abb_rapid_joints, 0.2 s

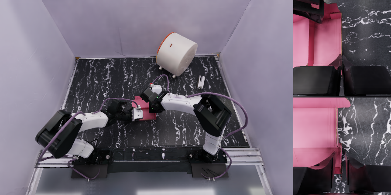R joints 50 108 67 -31 22 45, 277 -35 31, 49 0 -87, 4 -100 2, 24. L joints -33 84 27 10 39 43, 208 70 28, 11 -81 -58, -99 -4 -13, 1. Camera -127 16 856, 51 0 -86, -1 -100 0
T_ROB_R: MoveAbsJ [50.5,107.6,67.4,-30.7,21.7,44.9], vmax, fine, tool0;
T_ROB_R: g_MoveTo 23.7;
T_ROB_L: MoveAbsJ [-32.7,84.4,26.7,9.6,38.6,43.3], vmax, fine, tool0;
T_ROB_L: g_MoveTo 1.2;

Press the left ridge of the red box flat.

T_ROB_R: MoveAbsJ [50.4,106.7,66.8,-30.4,21.4,44.9], vmax, fine, tool0;
T_ROB_R: g_MoveTo 24.4;
T_ROB_L: g_MoveTo 0.0;
